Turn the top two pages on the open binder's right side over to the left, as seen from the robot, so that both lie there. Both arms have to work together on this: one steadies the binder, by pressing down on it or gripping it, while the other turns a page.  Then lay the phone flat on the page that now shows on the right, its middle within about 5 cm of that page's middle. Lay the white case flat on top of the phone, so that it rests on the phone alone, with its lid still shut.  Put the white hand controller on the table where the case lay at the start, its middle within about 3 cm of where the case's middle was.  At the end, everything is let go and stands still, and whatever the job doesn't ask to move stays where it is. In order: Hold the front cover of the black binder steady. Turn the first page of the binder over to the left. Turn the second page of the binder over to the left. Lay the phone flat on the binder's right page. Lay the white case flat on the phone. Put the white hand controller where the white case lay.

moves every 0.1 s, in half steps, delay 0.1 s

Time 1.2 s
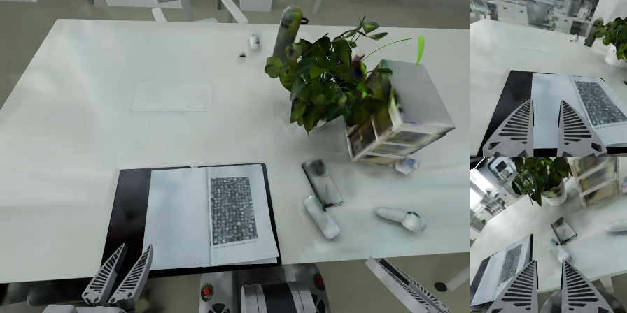C561 R583620248464561571583555496044e622605120 L453626256509557582599485500048e460593109

R436538493477508532495 L443516536489514509489e404438545
R436524497488510531500 L441518536487514511483
R438522497492512531500e471486460 L449520536487514509489
R436526495492514529500e470478450 L447520538489514511484
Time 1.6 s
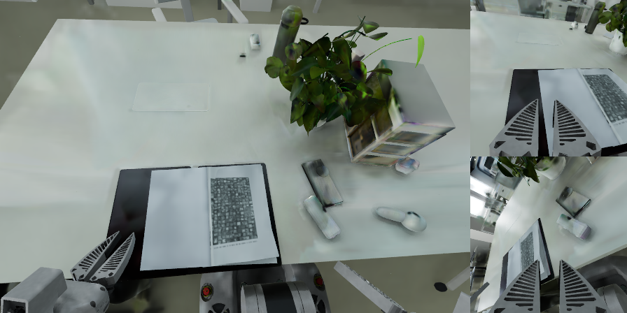C561 R566626246449558564564575482037e624603118 L441632263514566574599491490021e442581120

R438532491492514527500 L447524536489514511490e438426553
R440532495494514530500 L453528534489514509491e445426558
R440534495494514530500 L457534533487514509500
R466526495495510518500 L472518522493508508500
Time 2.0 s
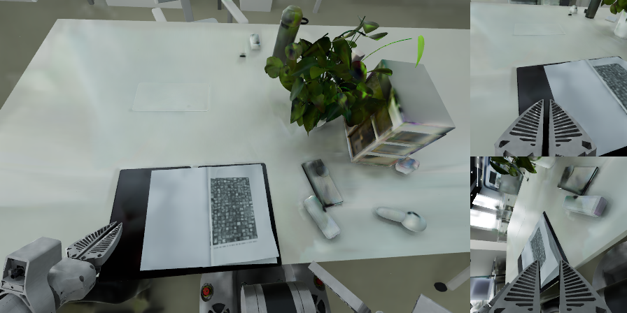C561 R554631245444551566548584476037e616600110 L434638269517572568598494482005e432571129

R476528498495508514500 L478514520495506508496
R472530502497508516500 L489530517494508506500
R472534502497508516500 L484528519496508506500
R486522501497506510500 L489510515
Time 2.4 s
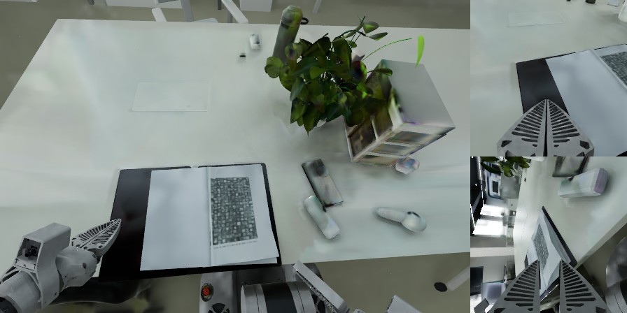C561 R547636245442546568537589472037e610597106 L431644272517576563597497477000e429566137

R494522502498504506500 L493508510498504502500
R496524504498504506500 L497516508
R498526504498502506500 L495514510498502504500
R498520504 L497510508
